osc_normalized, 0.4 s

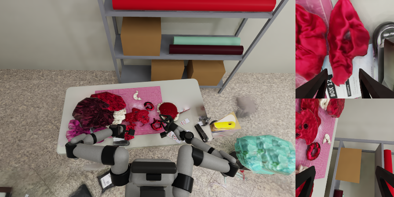R 388 -69 181, 63 75 -19, 12 14 98, 89. L 315 227 24, 0 -5 -100, -99 13 -1, 45. Camera -91 24 1344, 49 1 -87, 2 -100 0

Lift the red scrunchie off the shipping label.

[0.000, 0.000, 0.000, 0.000, 0.000, 0.000, -0.98, -0.006, 0.002, -0.055, 0.025, -0.002, 0.004, -0.02]
